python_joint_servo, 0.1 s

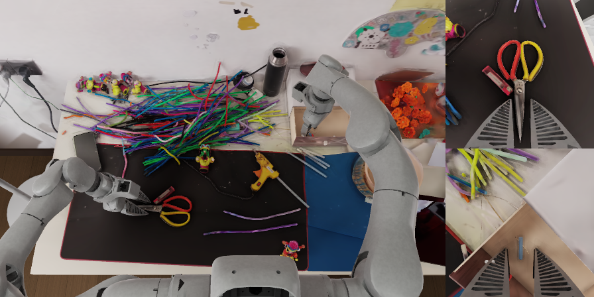R joints 41 -17 -132 -46 75 -54 40, 582 -252 19, -3 -3 -100, 72 -69 0, 46. L joints 80 78 -8 -107 -9 1 -70, 307 311 20, -5 -42 -90, -99 10 1, 30. Camera -15 40 1256, 39 1 -92, 0 -100 -1
right.servo_j([0.710, -0.290, -2.310, -0.803, 1.308, -0.944, 0.707])
right.gripper.move(0.046)
left.servo_j([1.396, 1.358, -0.138, -1.862, -0.165, 0.017, -1.220])
left.gripper.move(0.030)

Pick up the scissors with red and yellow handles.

right.gripper.move(0.047)
left.servo_j([1.392, 1.354, -0.132, -1.855, -0.161, 0.009, -1.213])
left.gripper.move(0.031)
